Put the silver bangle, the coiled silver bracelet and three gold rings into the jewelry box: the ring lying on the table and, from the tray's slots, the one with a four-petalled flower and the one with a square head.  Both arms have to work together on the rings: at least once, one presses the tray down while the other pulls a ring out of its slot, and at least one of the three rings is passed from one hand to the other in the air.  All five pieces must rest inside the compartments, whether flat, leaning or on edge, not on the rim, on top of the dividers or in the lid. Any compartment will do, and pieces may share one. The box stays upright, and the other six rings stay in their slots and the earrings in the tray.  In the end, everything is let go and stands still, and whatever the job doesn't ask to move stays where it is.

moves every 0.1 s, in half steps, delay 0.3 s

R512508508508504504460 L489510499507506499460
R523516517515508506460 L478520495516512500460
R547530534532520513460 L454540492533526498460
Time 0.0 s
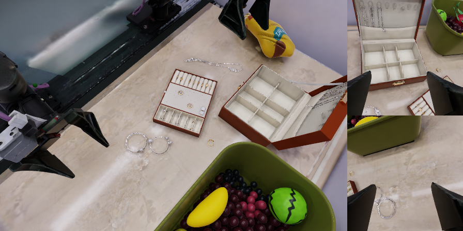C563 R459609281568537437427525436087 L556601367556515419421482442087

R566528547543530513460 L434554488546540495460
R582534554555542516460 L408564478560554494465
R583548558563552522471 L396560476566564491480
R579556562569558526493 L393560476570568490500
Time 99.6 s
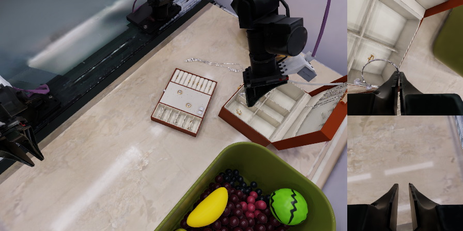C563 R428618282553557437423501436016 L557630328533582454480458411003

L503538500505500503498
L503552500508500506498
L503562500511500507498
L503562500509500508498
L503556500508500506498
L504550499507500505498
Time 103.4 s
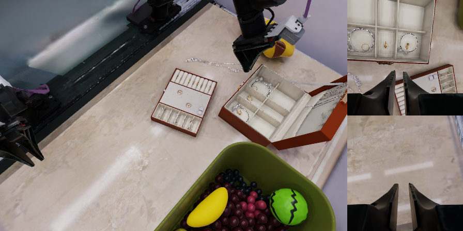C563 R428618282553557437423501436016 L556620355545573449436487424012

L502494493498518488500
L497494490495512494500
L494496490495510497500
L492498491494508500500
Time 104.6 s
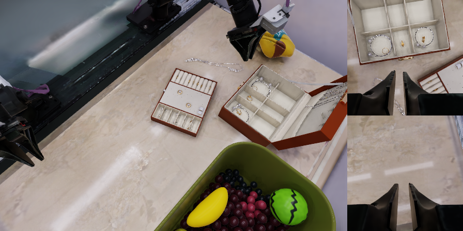C563 R428618282553557437423501436016 L557620360547566442422500437012

L498492501
L498494501
L498496501
hold
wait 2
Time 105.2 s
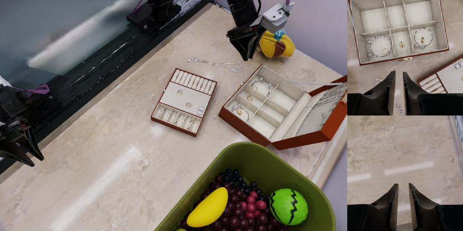C563 R428618282553557437423501436016 L557619360548566441422500437012

hold
hold
hold
hold
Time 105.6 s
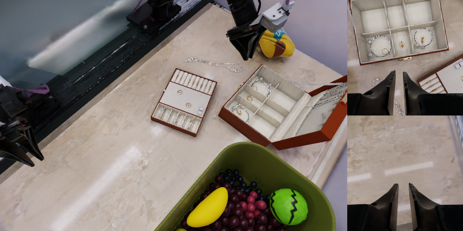C563 R428618282553557437423501436016 L557619360548566441422500437012

hold
hold
hold
hold
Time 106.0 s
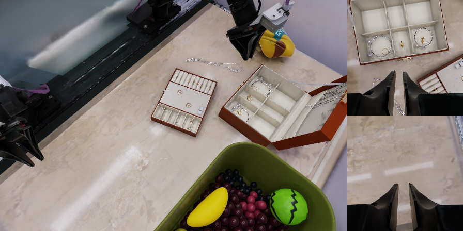C563 R428618282553557437423501436016 L557619360548566442422500437012

hold
hold
hold
hold
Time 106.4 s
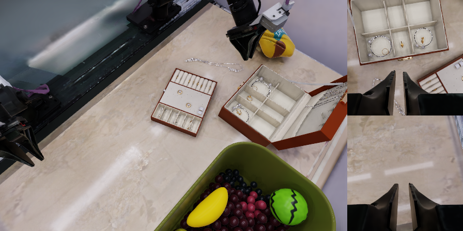C563 R428618282553557437423501436016 L557619360548566442422500437012

done
